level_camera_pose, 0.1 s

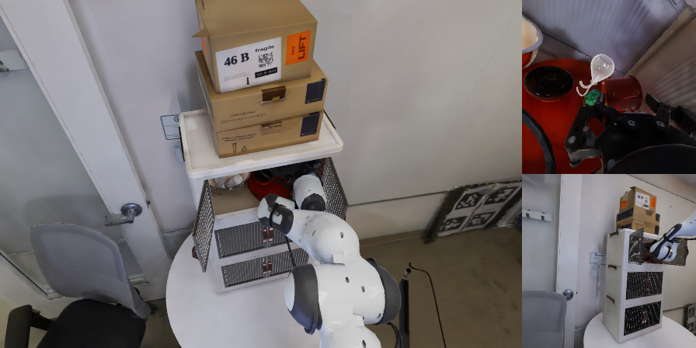R 146 868 868, 0 42 91, 84 -49 23, 87. Camera 1492, 0 73 68, 100 0 0
R537717467500542591584451523087

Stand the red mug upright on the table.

R536719469499541591585452522085
